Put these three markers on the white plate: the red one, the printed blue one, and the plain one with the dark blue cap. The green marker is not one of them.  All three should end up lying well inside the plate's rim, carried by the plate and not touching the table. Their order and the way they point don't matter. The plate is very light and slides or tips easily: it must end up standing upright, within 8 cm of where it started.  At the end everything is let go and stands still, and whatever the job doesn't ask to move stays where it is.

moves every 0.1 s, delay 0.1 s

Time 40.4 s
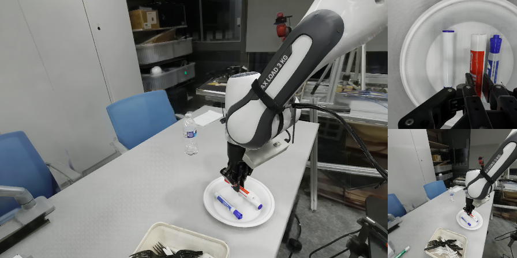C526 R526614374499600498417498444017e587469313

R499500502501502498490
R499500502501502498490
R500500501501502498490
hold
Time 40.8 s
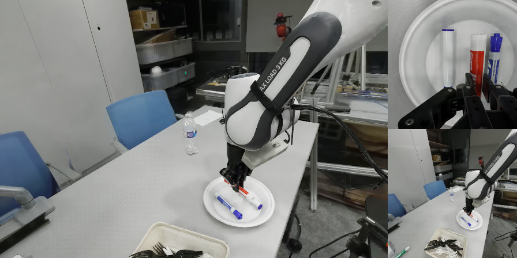C526 R525614374499600498417498445017e586469313

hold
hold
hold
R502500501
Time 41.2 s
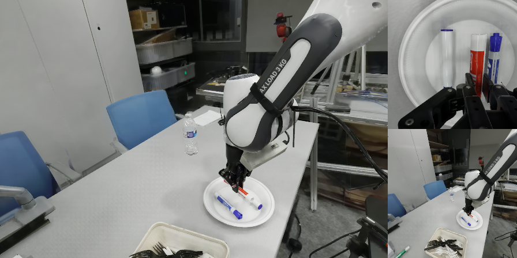C526 R525614374500600499416499446017e586469313

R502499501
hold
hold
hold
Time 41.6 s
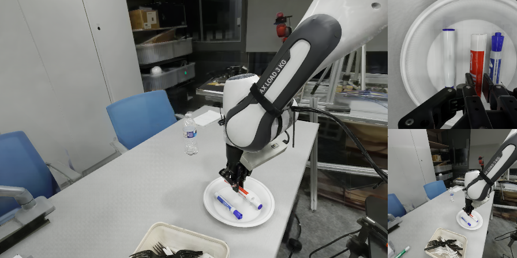C526 R526614374501600499416500446017e585470313

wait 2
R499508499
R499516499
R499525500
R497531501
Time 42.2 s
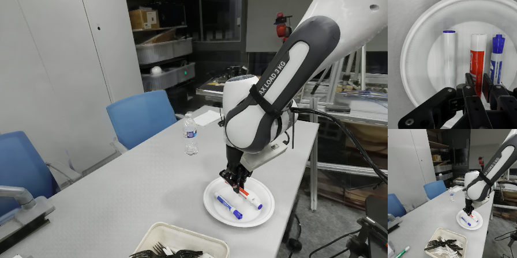C526 R526616374502600498416501446017e585470313

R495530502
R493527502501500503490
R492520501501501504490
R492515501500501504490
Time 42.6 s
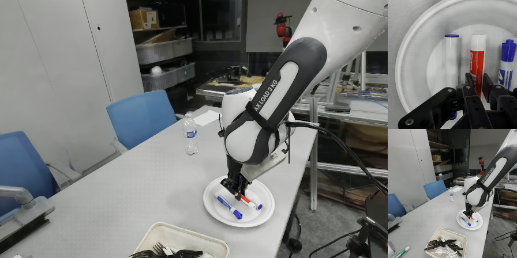C526 R527623374504600499416503445017e581474315

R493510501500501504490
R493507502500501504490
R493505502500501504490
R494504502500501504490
